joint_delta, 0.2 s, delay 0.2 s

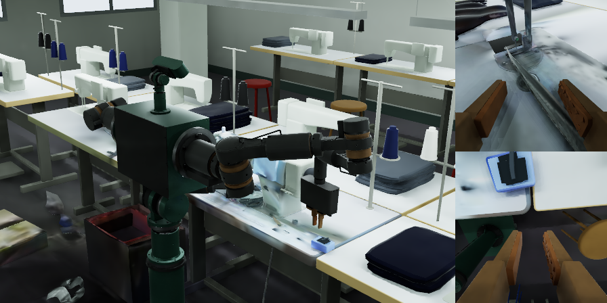R joints 16 35 -17 -125 -84 -82 -107, 329 -432 130, 1 0 -100, -9 -100 0, 17. L joints -100 -119 139 -66 72 111 -96, 497 241 16, 47 75 -46, 85 -53 0, 42. Camera -1000 -1555 982, 61 72 -33, 77 -64 0

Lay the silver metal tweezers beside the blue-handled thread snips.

R500500500500500500500499 L531511523457514517513487
